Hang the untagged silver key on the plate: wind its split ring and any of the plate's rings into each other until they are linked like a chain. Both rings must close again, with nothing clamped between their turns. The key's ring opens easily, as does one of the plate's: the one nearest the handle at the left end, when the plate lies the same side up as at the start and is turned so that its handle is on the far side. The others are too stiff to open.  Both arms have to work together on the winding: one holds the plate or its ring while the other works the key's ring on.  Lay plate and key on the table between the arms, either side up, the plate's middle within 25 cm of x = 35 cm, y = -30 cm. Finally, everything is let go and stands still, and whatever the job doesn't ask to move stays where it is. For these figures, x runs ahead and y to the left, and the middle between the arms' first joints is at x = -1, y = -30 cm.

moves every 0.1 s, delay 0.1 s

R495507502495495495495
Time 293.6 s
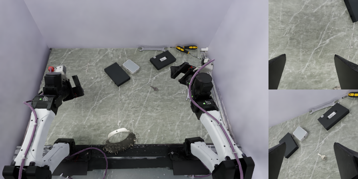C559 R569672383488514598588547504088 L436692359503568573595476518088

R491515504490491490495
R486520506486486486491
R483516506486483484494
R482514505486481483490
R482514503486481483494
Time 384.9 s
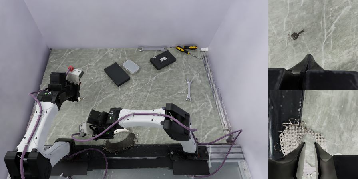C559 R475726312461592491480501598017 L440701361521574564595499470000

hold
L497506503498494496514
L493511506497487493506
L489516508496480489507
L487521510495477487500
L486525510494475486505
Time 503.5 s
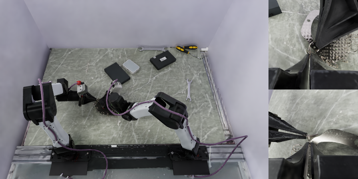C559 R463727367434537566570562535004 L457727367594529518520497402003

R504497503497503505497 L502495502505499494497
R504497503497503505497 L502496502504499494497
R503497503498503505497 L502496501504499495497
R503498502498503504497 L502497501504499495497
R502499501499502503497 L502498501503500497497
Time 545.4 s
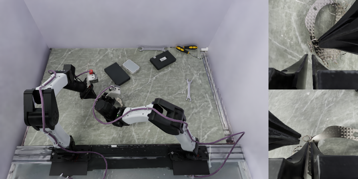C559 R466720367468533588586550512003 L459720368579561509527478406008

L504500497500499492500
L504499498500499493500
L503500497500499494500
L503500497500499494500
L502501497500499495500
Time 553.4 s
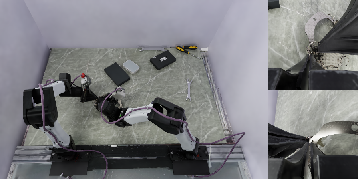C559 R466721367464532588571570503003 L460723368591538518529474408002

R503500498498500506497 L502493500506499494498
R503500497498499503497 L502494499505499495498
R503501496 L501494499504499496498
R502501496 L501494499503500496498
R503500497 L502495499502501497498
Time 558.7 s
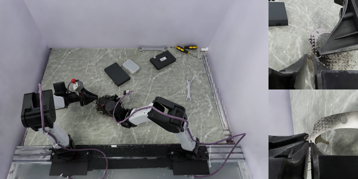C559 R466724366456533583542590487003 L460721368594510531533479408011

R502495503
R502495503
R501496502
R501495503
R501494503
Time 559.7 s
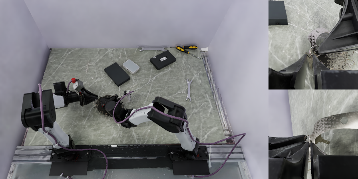C559 R467724367458533584543589486003 L460721368595510531533477408011

R498495500
R498495500
R498495501
R499495501
R498495501
R498495500
R498495500 L500496501
R498495501 L500493502
R498495501 L501490502
R498496500 L502487503
R498496500 L504488503500500500488
R498497500 L507491503500500500488
R499497500 L508494504500500500494
R499497499 L509497504
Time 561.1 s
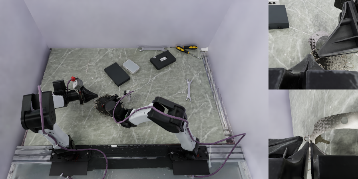C559 R467724367458532585542590487003 L460718369594510531533478408000

L507500502
L504503500
L503505498497498500500
L503507496496498500500
L503507495496498500500
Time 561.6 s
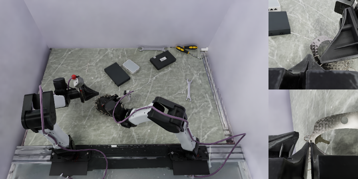C559 R467723367458532585542590487003 L461716371595508531532481407000

L503508495496499501500
L502507496496499501500
L501504498
R500502500 L501503498
R500502500 L501502498
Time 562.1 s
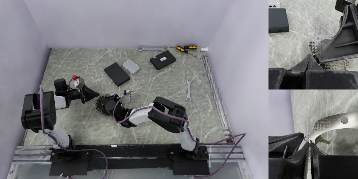C559 R467722367458532585541590487003 L462717370594510532533478408000

R500502500
R500502499
R500502499
R500502499
R500502500
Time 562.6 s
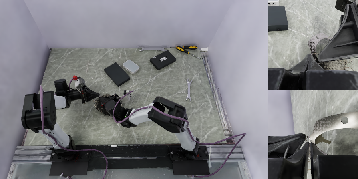C559 R467722367458532585541590487003 L462718370594511532533477409000

R500502500 L499500500
L499500500
L499501500
L498501500
L498501499
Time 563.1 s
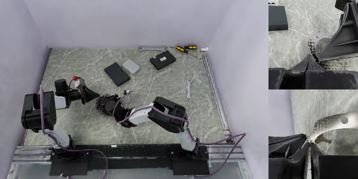C559 R467722367457532585541590487003 L462718370594511532533477408000

R500502500 L497502499
L497502499
L497501499
L498501500
L498500500
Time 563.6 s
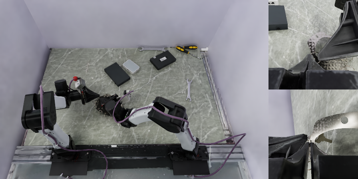C559 R467722367457532585541590487003 L462719369594511531533478408000

L498500500
L497500500
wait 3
L499496500
L499493501
R500501500501499497497 L499489502499501501500
R500500500502498495497 L499486503499501504500
R500499500504497490497 L499483506499501508500
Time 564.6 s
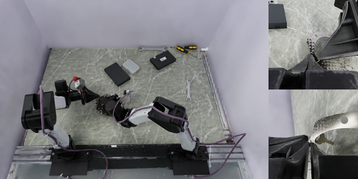C559 R466722367457532584542590487003 L462719369594512531533476409000

R499499500505495486497 L498484507499501512500
R498497500507493482497 L499490506497501515500
R499497501507492480497 L499496504495500517500
R499496500508492478497 L501499501493501518500
R499496499508491477497 L501499501493501520500
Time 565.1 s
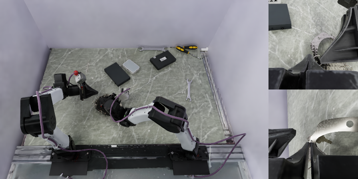C559 R466722367456533584554584495003 L461714372593523529534477409000

R499494499509491476497 L500497502493502521514
R500493499509490475497 L499496503494502522506
R500493499510490475497 L499497502493501522506
R500492498511490474497 L498499502492501523500
R500492498511490474497 L498500501491501523505
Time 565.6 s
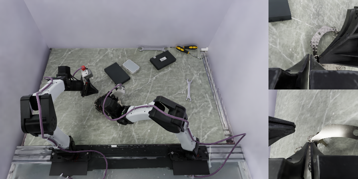C559 R465722368457535583573568509003 L461713373586544524537478410003

R499492497512489473497 L497500503491501523505
R499493496512489473497 L496503502490501524505
R499494496512489472497 L496506501489500524500
R499496496513490472497 L496506499489500524500
R500497497513490472497 L496504499489500524500
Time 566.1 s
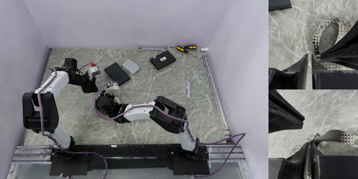C559 R463719368456536582586545526003 L462712374574565517539479411008

R501500497514491472497 L496503499489500524500
R502504497514491471497 L496503499488499524500
R502506498514492471497 L496503498488498524500
R502509498514492470497 L496503497488498524500
R502511498513493470497 L495503496488497523500
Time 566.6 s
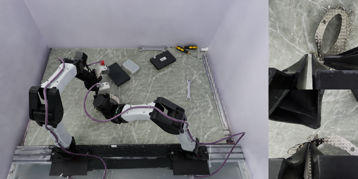C559 R461716367454535582589520541003 L463713375558581508541479411008

R503511498513493471497 L495503496489497523500
R504511498513493472497 L495503495489497522500
R504510499513493473497 L495502495489498522500
R504510499513493474497 L496501495490498521500
R502509499513494475497 L496501494490498521500
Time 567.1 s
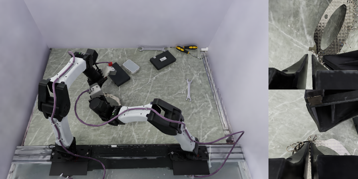C559 R460717366455534582585487552003 L464715374537593495545478414008

R502508499513494476497 L496501493490498520500
R501506499513495478497 L497501492491498520500
R501505499513495480497 L497502492491498519500
R500503500513495482497 L497502491492498518500
R500502500510497487497 L496499493494498514500
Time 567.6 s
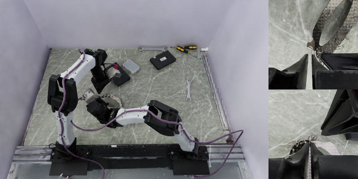C559 R460718365456534583573461555003 L464718373519597485549477416008

R500502501507499491497 L495497495497498511500
R501502501504500494497 L495495497499498508500
R500502501503501496497 L496494499500499506500
R500502500502501497497 L498494500500499505500
R500503500502501498497 L498494501500499505500
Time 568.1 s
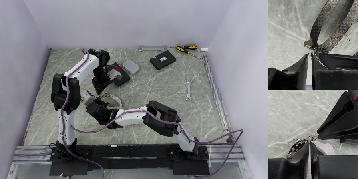C559 R460718365456533583568452555003 L464718372512597481551477417008

R500503500 L499496501501500504500
R500502500 L499499499500500503500
L499501498
L499501499
hold
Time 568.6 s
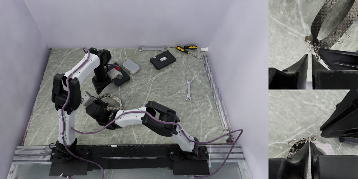C559 R460719365457532584567449554003 L463717372509598482552480417008

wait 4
R500500499501500500497 L501501501499499500500
R499500499503499499497 L502502501498498501500
R499500498506499498497 L502503502497496503500
R500502498509499497497 L503502502496495504500
R502505498511499495497 L503502501495494505500
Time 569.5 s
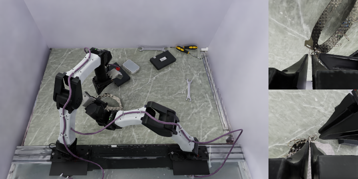C559 R459717365456529585567448553003 L464718372507598480554479419008

R504507498512499494497 L502501500494493506500
R507510499512499493497 L502502499494493507500
R508510499512499492497 L501502498494492507500
R508509499512499493497 L500501497494492507500
R507508499511500493497 L500500497494492507500
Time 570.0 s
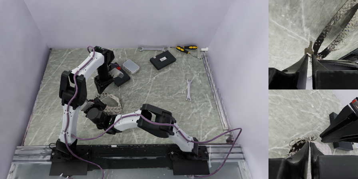C559 R458717364455519587564439546003 L465720374503597474562478425008

R507508499510500493497 L499499497495493507500
R506508499509500494497 L499499497495494506500
R507508499506500495497 L499498496496496505500
R507508499504500496497 L499497496497498503500
R507508499501499496497 L499497495498499503500
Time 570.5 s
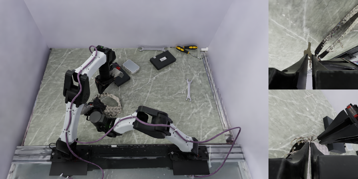C559 R458717364456511589562432539003 L465722375500595470569478431008

R506509499500499496497 L499496495
R506511498500499496497 L499496495
R505509499500499497497 L499497496
R503506499 L498497496
R500503500 L497497496
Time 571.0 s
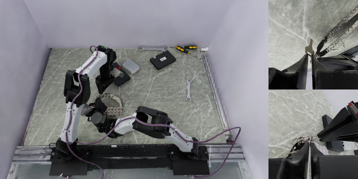C559 R459718364456511589560429538003 L466721374499595470569479431008

R499501500 L497498496
L498498495
L498498495
L498498495
L498498495
L498498495
L497497494
L496497492
L496498490
L496499489
L496500489
L497499492
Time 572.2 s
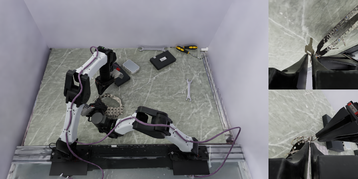C559 R460719364456511589559429538003 L465722373498595468570479432008

L498497495
L500494499503500498500
L501493501505500497500
L502492502505500497500
L502492502505500497500
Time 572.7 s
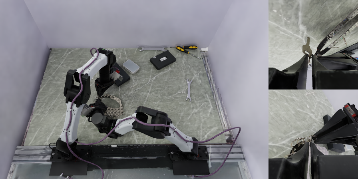C559 R459719364455511589559429538003 L464724370496593464570477432008

L503494504505500497500
L503497505504500497500
L503502505503500498500
L503505505
L503506505
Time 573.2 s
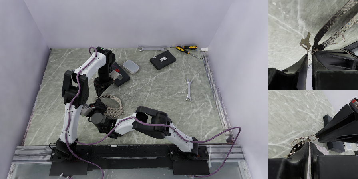C559 R459719364455511589559429538003 L464720370497594467570478432008

L503505506502500498500
L504504507503500498500
L503504506503500498500
L503503505
L502502503
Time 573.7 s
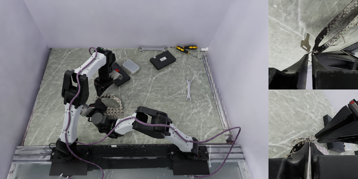C559 R459719364455511589559429538003 L464721371497595468570478432008

L501501502
hold
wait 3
L499500500501502501500
L500500500502504501500
L500500500503505502500
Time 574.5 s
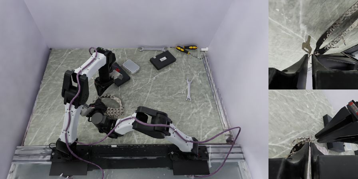C559 R459719364456511589559429538003 L464722371498595469570479431008

L500499501505507502500
L500497503506508503500
L498497505507508503500
L497498505506507503500
L496501504505505503500
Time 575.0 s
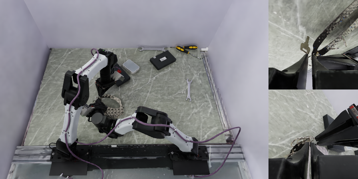C559 R459719364456511589559429538003 L465722371496596471566481427008

L496500504504503502500
L497499504503503502500
L498498504503503502500
L497498503503502502500
L497497503503502502500
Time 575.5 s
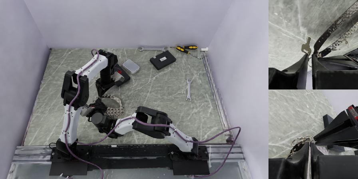C559 R459719364456511589559429538003 L465723371495596473565482426008

L498497503502502502500
L499498502
hold
hold
hold
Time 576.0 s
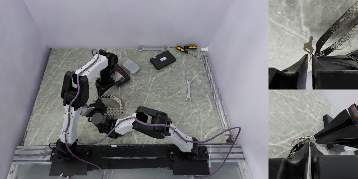C559 R459719364456511589559429538003 L465723371493597475563485424008

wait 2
L500501500
L500502500500501501500
L500504500
L500505499499502502500
L500506499
L500507499499502503500
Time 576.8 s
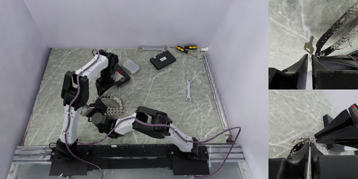C559 R459719364456511589559429538003 L465723372492597476563486423008

L499509499499502503500
L499510499499502503500
L499510498498501503500
L499510498
L499510498
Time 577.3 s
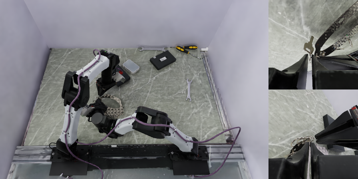C559 R459719364456511589559429538003 L465723371490597476561487422008

L499510498
L499510498
L499510498
L499510498
L500508498
L500505498
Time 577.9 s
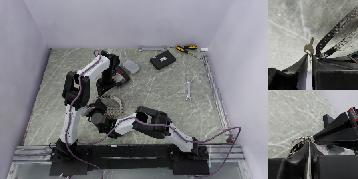C559 R459719364456511589559429538003 L465724371489596476561487422008

L500502498
hold
hold
hold
hold
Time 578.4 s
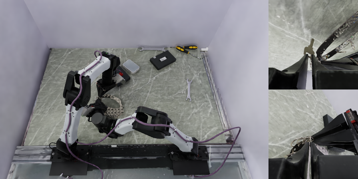C559 R459719364456511589559429538003 L464725371488596475561487422008

L500499499
L500500499
L500501499
L500502499
hold
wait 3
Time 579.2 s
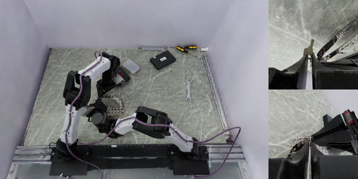C559 R459719364456511589559429538003 L464726371487596475561487422008

hold
L501499500500500500500
L501499499499500501500
L501500499498500503500
L501500500497501504500
L501500500497500504500
L501499499497500503500
L499498498498500503500
L499496498
L499496498
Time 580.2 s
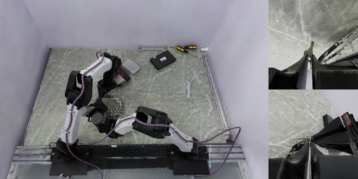C559 R460719364456511589559429538003 L465727371485595474561488422008

L499497499
L498498499
L498499499
hold
hold
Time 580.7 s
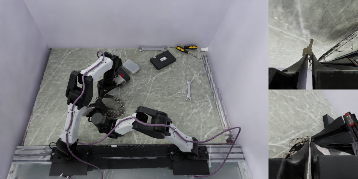C559 R460719364456511589559429538003 L465726371484595472561488422008

hold
hold
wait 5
L500501501500500499492
L500501501500500499492
hold
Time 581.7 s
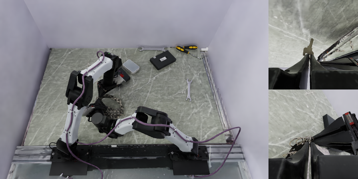C559 R460719364456511589559429538003 L465726371483595472561488422004

hold
hold
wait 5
L500500501502500497497
L500499502504499495497
L500499502506499492497
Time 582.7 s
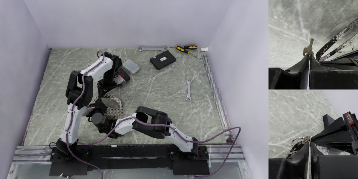C559 R459719364456511589559429538003 L465726370483594472561487422003

L501496503509499489497
R501497501 L502492506512499485497
R501497501 L504490508513499484497
R502497501 L504490508514499483497
R502497501 L505491508514499483497
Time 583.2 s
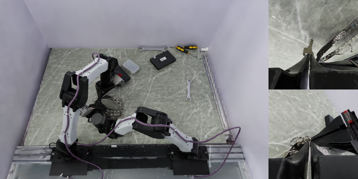C559 R459720363454512588558429540003 L464727369492597476561486422003

R502498501 L505492508514499483497
R502498501 L505492508513499484497
R502499501 L506493508512499486497
R501499501 L505493507511500487497
L505494507509500490497
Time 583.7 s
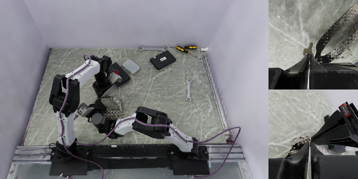C559 R459720363455511588559429539003 L464725370509599488561485422003

L504495506507501492497
L504496506505501495497
L503496505505501496497
L502496504504501497497
L502496504504501497497
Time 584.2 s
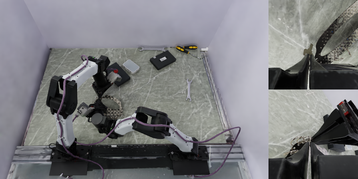C559 R459719363456511589559429538003 L465725370514599491560484422003

L502496504504500497497
L501497504503500498497
L500497504
L500498503
L500499503
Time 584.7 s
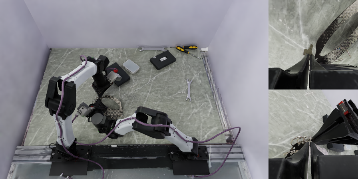C559 R459719363456510589559429538003 L465724370517598493560484421003

L500499503
L500499503
L500499503
L500499503
L500499503
L500499503
L500499502
L500499503
L500498503503500498497
L500497503505499495497
L500496502507499492497
L499497501507499490497
R500501498 L500499499507499489497
R501502498 L501500499507499488497
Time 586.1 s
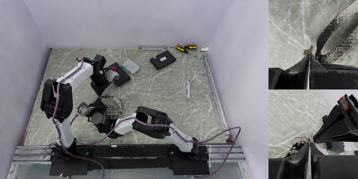C559 R459719364455510589560429538003 L464722371523597500560486421003

R501503499 L501501499508499487497
R502503499 L502500500509499487497
R502502500 L502499500508500487497
R502502500 L503500500508500487497
R502503500 L503500500507500488497
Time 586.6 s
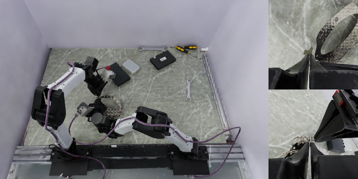C559 R459719364455510589559429538003 L464721371536593510560486421003

R502502500 L503501500506500489497
R502502500 L503502500504500493497
R502502500 L503503500502501495497
R502502500 L503504499501501497497
R502502500 L502504499
